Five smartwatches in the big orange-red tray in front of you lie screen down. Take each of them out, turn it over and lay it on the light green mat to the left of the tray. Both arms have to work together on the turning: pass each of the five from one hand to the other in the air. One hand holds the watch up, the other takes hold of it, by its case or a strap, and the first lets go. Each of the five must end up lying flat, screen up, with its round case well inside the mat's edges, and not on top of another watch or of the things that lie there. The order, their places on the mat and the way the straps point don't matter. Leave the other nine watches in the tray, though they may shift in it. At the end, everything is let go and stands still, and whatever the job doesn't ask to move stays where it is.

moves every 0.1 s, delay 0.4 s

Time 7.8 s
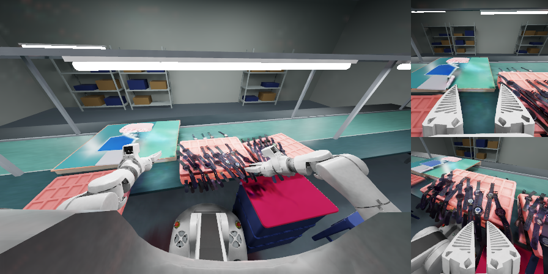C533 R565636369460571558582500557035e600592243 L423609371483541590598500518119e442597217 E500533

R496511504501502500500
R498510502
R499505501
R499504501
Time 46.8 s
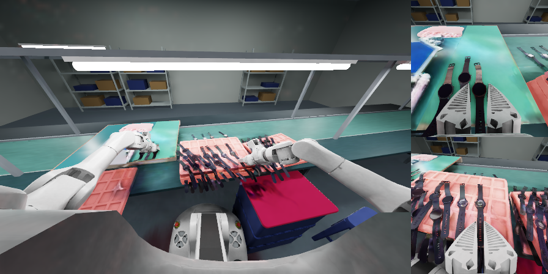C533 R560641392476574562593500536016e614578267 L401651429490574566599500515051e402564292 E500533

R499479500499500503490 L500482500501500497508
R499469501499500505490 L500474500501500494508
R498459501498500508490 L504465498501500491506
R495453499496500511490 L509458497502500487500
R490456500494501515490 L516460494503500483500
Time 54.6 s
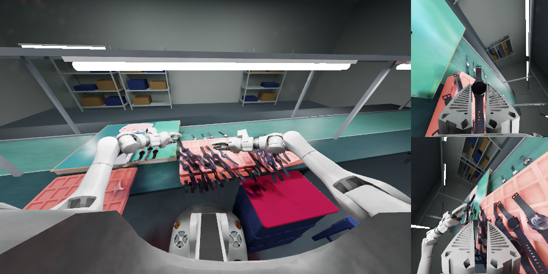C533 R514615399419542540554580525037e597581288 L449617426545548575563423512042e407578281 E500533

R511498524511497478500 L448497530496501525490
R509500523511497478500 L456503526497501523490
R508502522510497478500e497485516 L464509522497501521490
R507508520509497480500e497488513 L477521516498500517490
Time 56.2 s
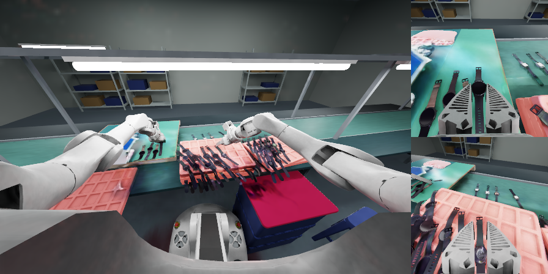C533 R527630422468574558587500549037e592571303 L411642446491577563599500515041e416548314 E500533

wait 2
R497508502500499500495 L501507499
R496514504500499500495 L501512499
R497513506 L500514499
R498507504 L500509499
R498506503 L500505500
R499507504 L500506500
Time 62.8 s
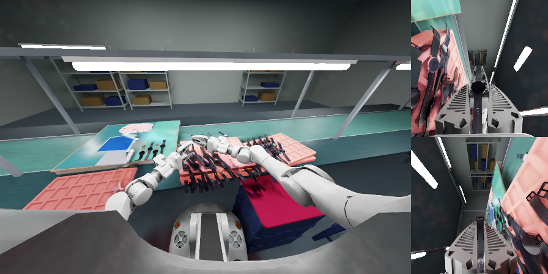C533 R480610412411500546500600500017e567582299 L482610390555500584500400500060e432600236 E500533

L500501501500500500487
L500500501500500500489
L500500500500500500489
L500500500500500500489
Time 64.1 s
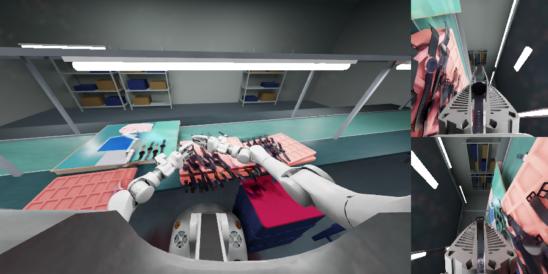C533 R480610412411500546500600500022e567582299 L483610392555500584500400500042e433600237 E500533

R500498501
R500498501
R504498498 L496500499500500501490
R507499496 L493500498500500503490
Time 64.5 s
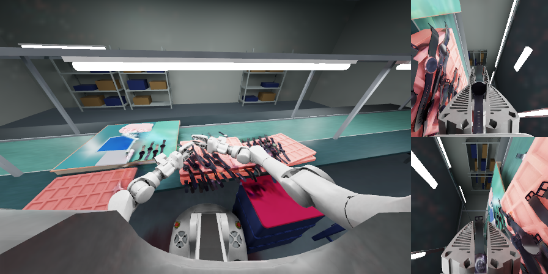C533 R480610411411500546500600500037e567583298 L483610392555500584500400500042e433600237 E500533

R514502492 L486500501499501507490
R520502490 L481501504498501510490
R526503487 L474498512498501514490
R529504484 L470499518497502518490
R527505485 L466498526497502522490
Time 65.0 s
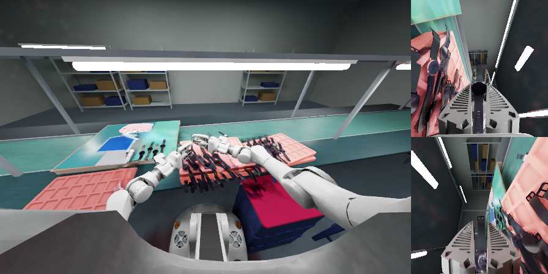C533 R482609410411499546499600500037e569584297 L479612392555504584505400501042e430599238 E500533

R523505487 L464498531496502525490
R517503490 L462499534496502526490
R512503493 L463499535496503526490
R506503496 L462500536496502527490
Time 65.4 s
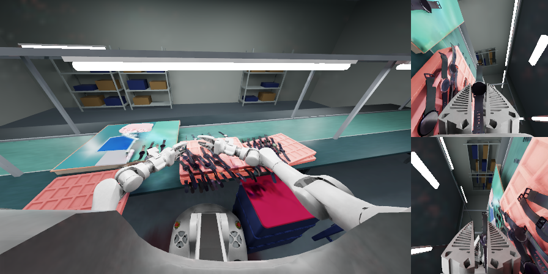C533 R492609405411499546499600500037e576587292 L467614399552522582529405507042e421596246 E500533

R503501498 L460499537496502527490
L460499537496502526490
L458498537496501526490
L460499535496501526490
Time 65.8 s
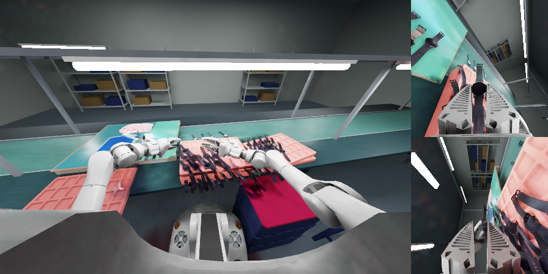C533 R497610403411500546500600500037e580588289 L452617412542546578563423512042e411588264 E500533

L461499535496501526490
L466506530496501523490
L472512525496501521490
L482523516497501518490
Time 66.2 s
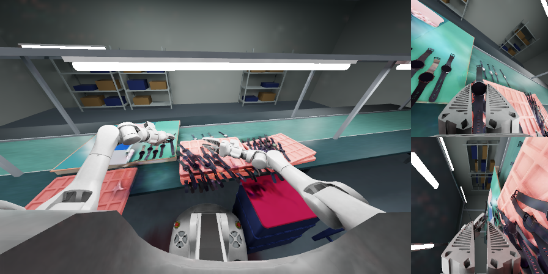C533 R497610402411500546500600500037e580588289 L438621426522564573587453515042e406575283 E500533

L488528512498501515490
L495531506498501511490
L499528503499500509490
L502521502499500506490
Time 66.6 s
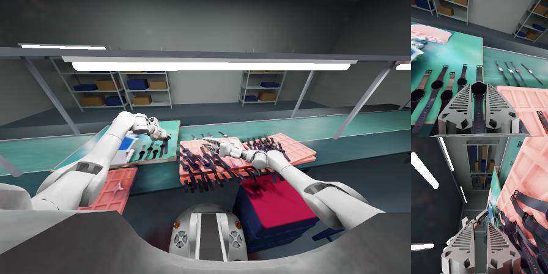C533 R497610402411500546500600500037e580588288 L426628435501573569597484516042e407566296 E500533

L502516500499500504490
L500506501
hold
hold
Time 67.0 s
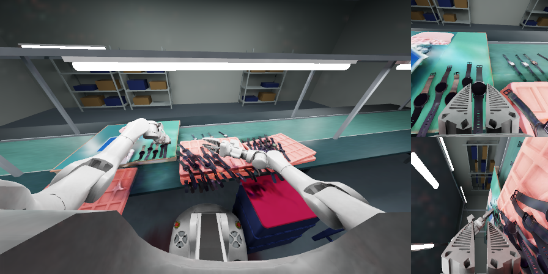C533 R497610402411500546500600500037e580588288 L425641436491574566599498515042e411565300 E500533

hold
L501507500
L501512500
L501514499
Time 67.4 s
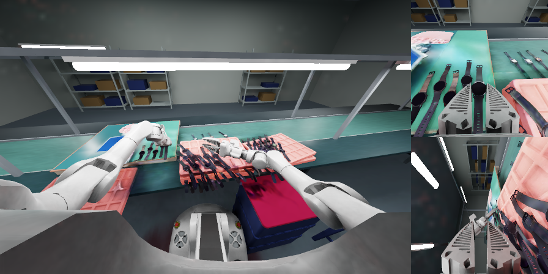C533 R498610402411500546500600500037e580588288 L425642436490574566599500515042e412565301 E500533

L501509499
L501508499
L501508499
L501508499
L501508499
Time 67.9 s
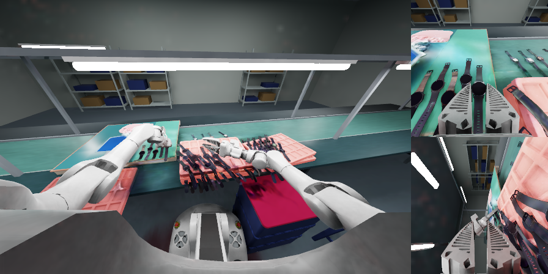C533 R498610402411500546500600500037e580588288 L425646437489574566599500515042e413566301 E500533

L501508499
L501508499
L501506499
L501503499500501499514
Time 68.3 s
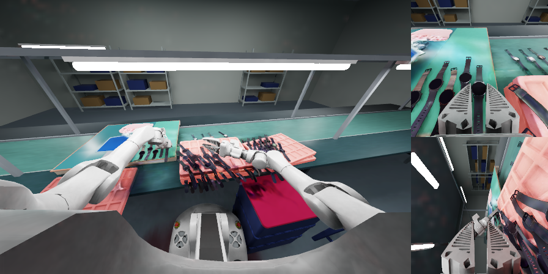C533 R498610402411500546500600500037e580588288 L425649437489574567599500515042e413566301 E500533

L501501499500501499511
L499501499500500500508
hold
hold
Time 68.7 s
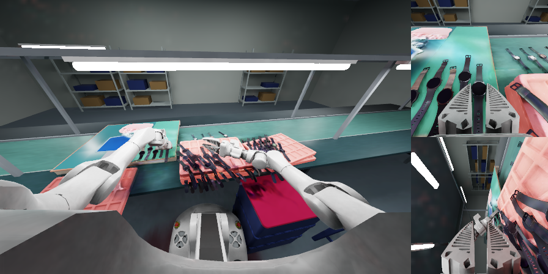C533 R498610402411500546500600500037e580588288 L425651437490574567599500515044e414566301 E500533

hold
hold
hold
hold
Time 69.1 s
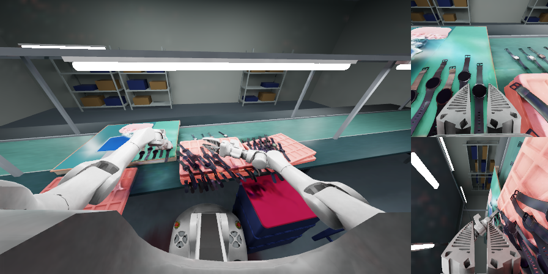C533 R498610402411500546500600500037e580588288 L425651437490574567599500515051e413566301 E500533

hold
L500495499
L500491498
L502485490
L503481483
L505477472
L506474464
L507479462
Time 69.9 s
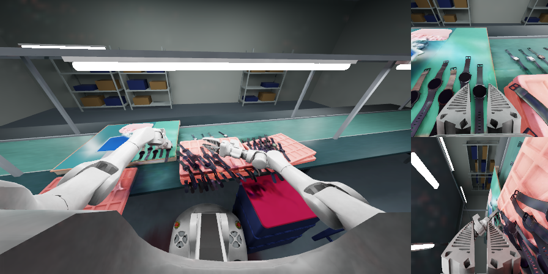C533 R498610402411500546500600500037e580588288 L425647436490573567599500515051e412567299 E500533

L508484462
L507491471
L507495479
L505498489
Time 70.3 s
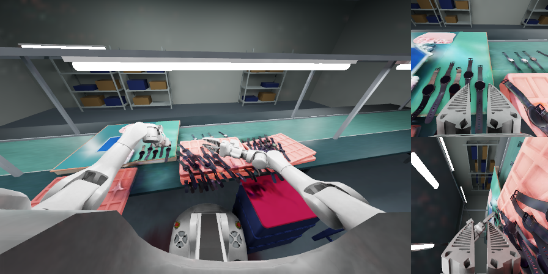C533 R498610402411500546500600500037e580588288 L426635424490573567599500516051e408572291 E500533

L503500496
L502501498
L502500499
L502500499
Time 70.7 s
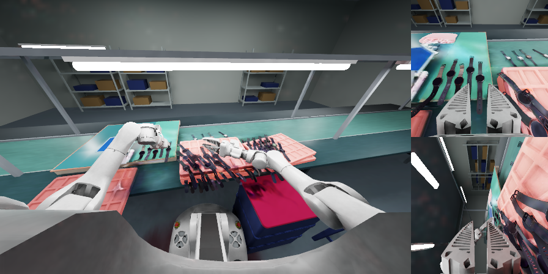C533 R498610402411500546500600500037e580588288 L427632416490574567599500515051e407576285 E500533

L502500499
hold
hold
hold
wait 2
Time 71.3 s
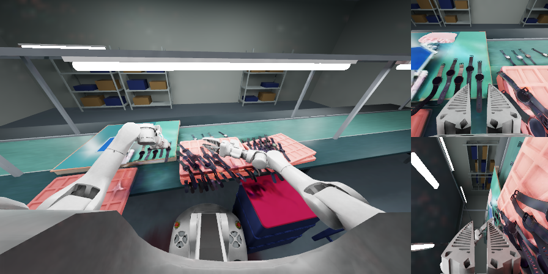C533 R498610402411500546500600500037e580588288 L428632415490574567599500515051e407576284 E500533

hold
hold
hold
hold
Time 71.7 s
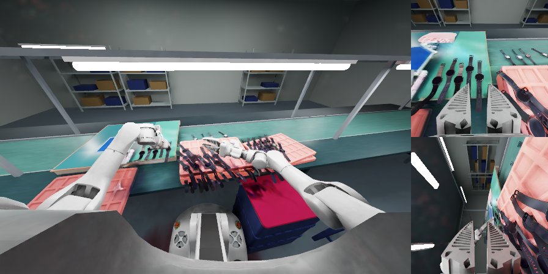C533 R498610402411500546500600500037e580588288 L428632415490574567599500515051e407576284 E500533

hold
hold
hold
hold
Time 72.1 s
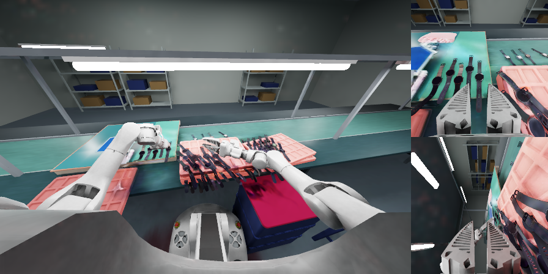C533 R498610402411500546500600500037e580588288 L428632415490574567599500515051e407576284 E500533

done
